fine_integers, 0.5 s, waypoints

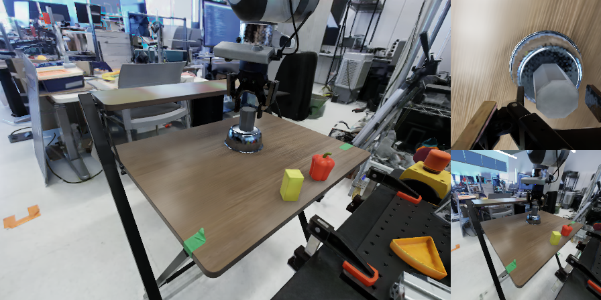R 674 -4 83, 0 0 -100, 95 33 0, 68. Camera 256 427 282, 67 -57 -48, -62 -78 8
67418,-422,8335,18248,25570,-12,6777

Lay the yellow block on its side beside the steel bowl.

65874,413,12217,16020,27731,-935,8401
